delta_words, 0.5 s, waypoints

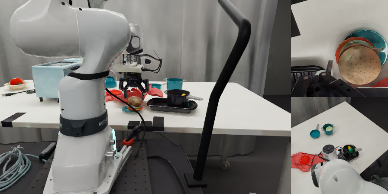R -56 277 916, 0 100 -3, -94 1 34, 88. Camera 338, 0 28 96, 100 0 0

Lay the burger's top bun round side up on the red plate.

R right 1 down 1 away 4 tipaway 2 cw 1 open 1
